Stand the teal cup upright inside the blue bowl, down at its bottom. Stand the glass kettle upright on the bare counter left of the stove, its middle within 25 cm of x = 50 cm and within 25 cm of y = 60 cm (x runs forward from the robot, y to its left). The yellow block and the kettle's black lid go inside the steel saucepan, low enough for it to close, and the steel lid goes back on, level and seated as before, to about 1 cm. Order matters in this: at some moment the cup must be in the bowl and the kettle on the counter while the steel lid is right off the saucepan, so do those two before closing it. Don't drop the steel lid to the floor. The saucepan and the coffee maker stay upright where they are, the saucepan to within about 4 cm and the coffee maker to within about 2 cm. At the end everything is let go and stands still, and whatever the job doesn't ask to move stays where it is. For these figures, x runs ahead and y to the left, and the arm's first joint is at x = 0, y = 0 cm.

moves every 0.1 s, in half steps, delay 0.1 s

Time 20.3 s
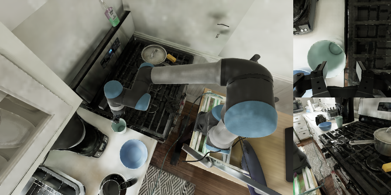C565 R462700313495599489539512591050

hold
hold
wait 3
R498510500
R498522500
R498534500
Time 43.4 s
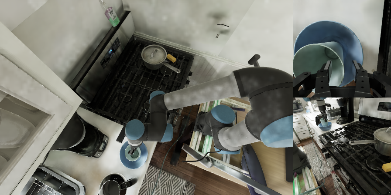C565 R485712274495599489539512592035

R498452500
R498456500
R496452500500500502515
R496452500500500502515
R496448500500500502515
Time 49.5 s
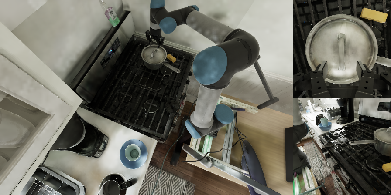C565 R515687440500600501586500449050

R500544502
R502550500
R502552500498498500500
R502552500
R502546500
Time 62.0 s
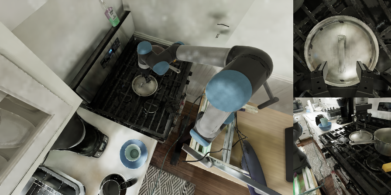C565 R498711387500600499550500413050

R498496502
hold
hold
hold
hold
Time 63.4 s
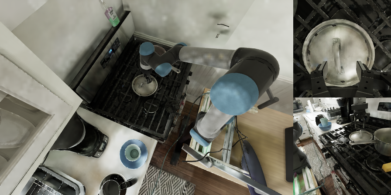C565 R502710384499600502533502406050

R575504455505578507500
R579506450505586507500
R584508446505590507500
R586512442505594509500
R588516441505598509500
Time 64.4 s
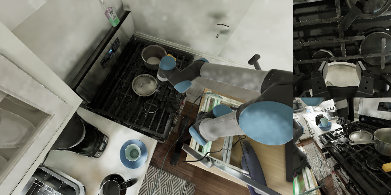C565 R526712368495599509443505418050

R570532445503584512500
R564530448503576510500
R555530453501566510500
R548526461501556508500
R537522468501546506500
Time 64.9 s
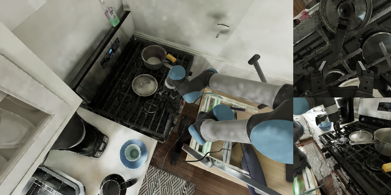C565 R535716361494599513415502447050

R528518477502534504500
R520512484500522504500
R513510491500512502500
R507506495500506502500
R504506496
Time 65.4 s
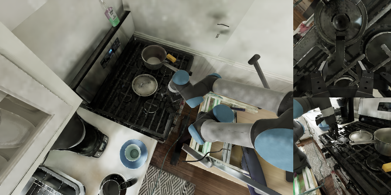C565 R539718358494599515409500459050

R502504496
R502504498
R502504498
hold
hold
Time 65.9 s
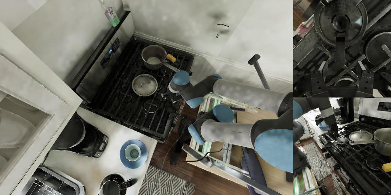C565 R539719358493599515408500460050

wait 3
R500510500
R502522500500502500500
R502534500
R504542500500504498500
R504548500
R506548501500506498500
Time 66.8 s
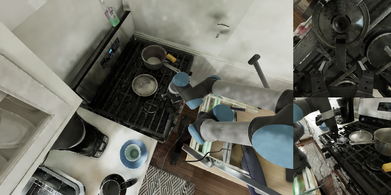C565 R539723358494599515408500461050

R504544500
R504538500
R502530500
R502524500
R502516500
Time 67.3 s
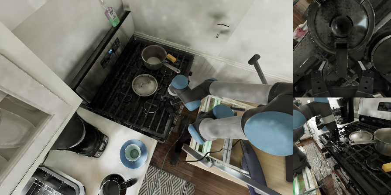C565 R540728358494599515407500463050

R502510500
R500506500500500500460
R500504500500500500460
R500502500500500500460
hold
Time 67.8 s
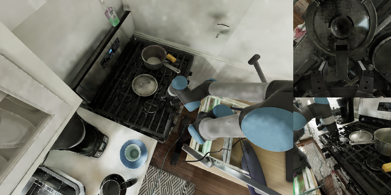C565 R540730358494599515407500463039

R500500500498500500461
R500500500498500500476
R500498500500500500481
R500498500500500500481
R500498500500500500481
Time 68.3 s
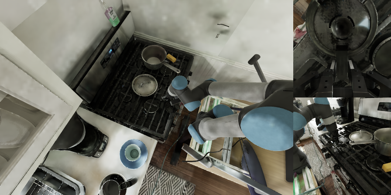C565 R540730358494599515407500463019

hold
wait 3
R500494502
R498488502
R498478502
R498468502
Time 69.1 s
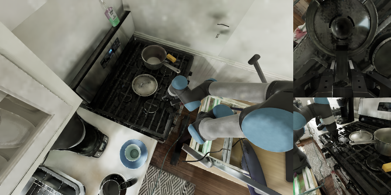C565 R540729358494599514407500463019

R498458502
R500454502
R500452502
R500452502
R498452502
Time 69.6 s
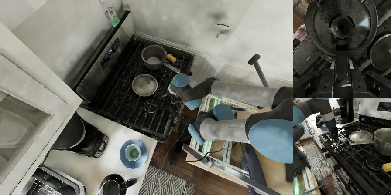C565 R540724358494599514407500463019

R498450502
R498450502
R498452502
R498462500
R498474500
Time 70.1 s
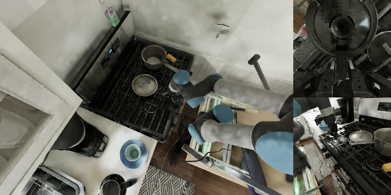C565 R540716358494599514407500463019

R498484500
R498492502
R498496502
hold
hold
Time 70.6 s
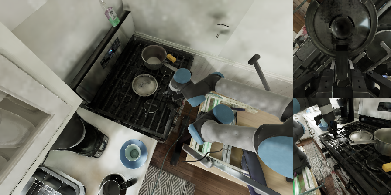C565 R540714358494599514407500463019

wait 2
R497496508
R485484533
R467466569
R446448615
R427432664
R413424708
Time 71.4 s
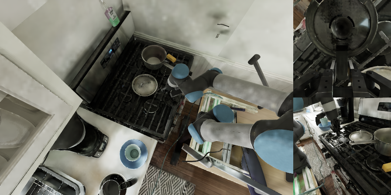C565 R536710365494599515407500463019

R405424746
R426444700
R426454718
R428466734
R428476758
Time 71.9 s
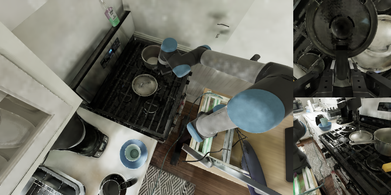C565 R523700397494599515407500463019

R445486708
R453498712
R460508703
R466516700
R472520680
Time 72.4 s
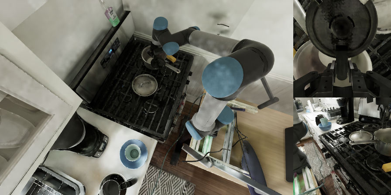C565 R514697430494599515407500463019

R482520639
R491518592
R497514554
R499510528
R501508514
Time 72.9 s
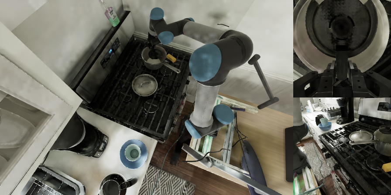C565 R511699450494599515407500463019

R503506506
R504506502
R504504500
R502504500
hold
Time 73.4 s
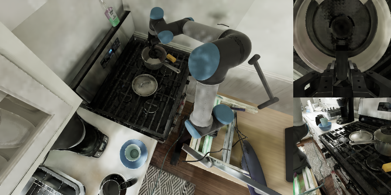C565 R511699451494599515407500463019

hold
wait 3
R500510498
R502522498
R502534498
R504540496
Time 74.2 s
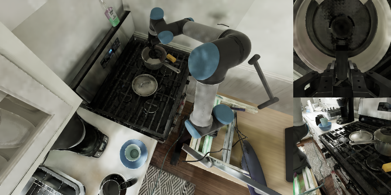C565 R511700451494599515407500463019

R504546496
R502548496
R502552498
R502552498
R502554498
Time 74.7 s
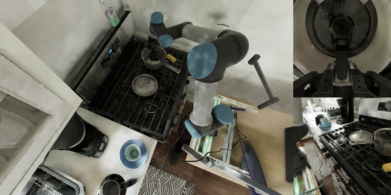C565 R511706451494599515407500463019

R502554498
R502550498
R502550498
R502550496
R502552496
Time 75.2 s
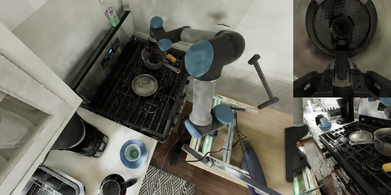C565 R511714451494599515407500463019

R502554496
R500554496
R500554498
R500550498
R500544498
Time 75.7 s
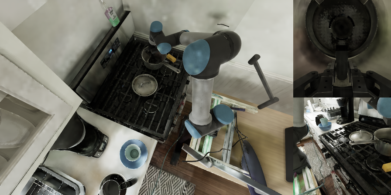C565 R511722451494599515407500463019

R502538496
R502530496
R502526496
R502518496
R500514496
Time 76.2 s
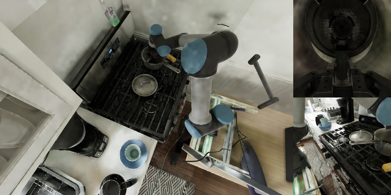C565 R511726451494599515407500463019

R500510496500500500514
R500506496500500500513
R500506496500500500513
R502504496500500500513
R502504496498500500511
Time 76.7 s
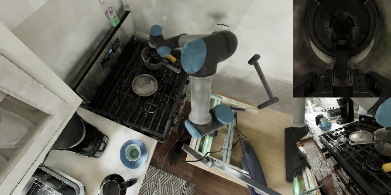C565 R511727451494599515407500463027

hold
hold
hold
hold
hold
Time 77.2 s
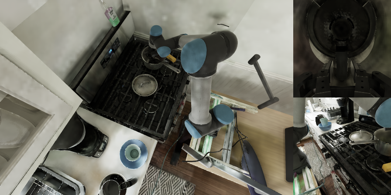C565 R512727450494599514407500463032

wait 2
R498486502
R498474502
R498462504
R498452504
R498444504
R498446504
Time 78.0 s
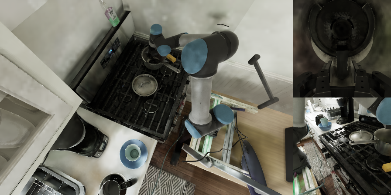C565 R512724450495599513407500463032

R498444504
R498444504
R498442504
R498440502
R498440502
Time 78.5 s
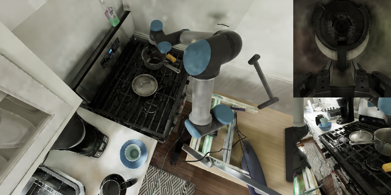C565 R512718450495599513407500463032

R498444502
R498444504
R498442504
R498440504
R498438502
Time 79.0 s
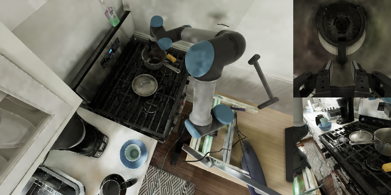C565 R512711450495599513407500463032

R498438502
R498444502
R498444502504500500517
R498442502504500500517
R498440502504500500517
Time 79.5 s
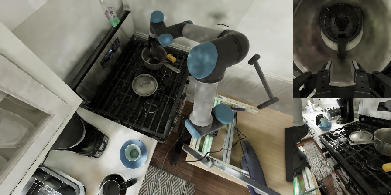C565 R512704450495599513407500463032

R498444502502500500517
R498454502502500500507
R498466502
R498476502
R498482502
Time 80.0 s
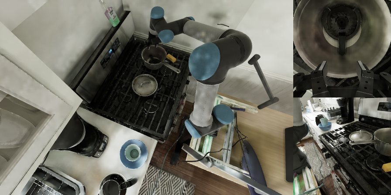C565 R512699450495599513407500463049

R498486502
R498492500
R498496500
hold
hold
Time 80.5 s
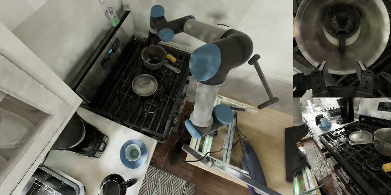C565 R512696450495599514407500463050

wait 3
R500504500
R500504500
R500504498
R500504498
R510504499500498500500
R532506501500492500500
R566508501500484502500
R604506500500476502500
R637508496500468504500
R664510488502462504500
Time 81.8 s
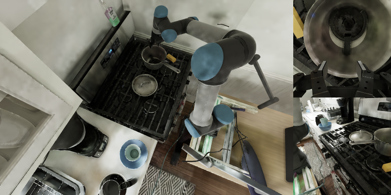C565 R520698451493599514410500456050

R679512480504458504500
R682514470506454505500
R675514463508456505500
R657514459508458505500
R631514461508464503500
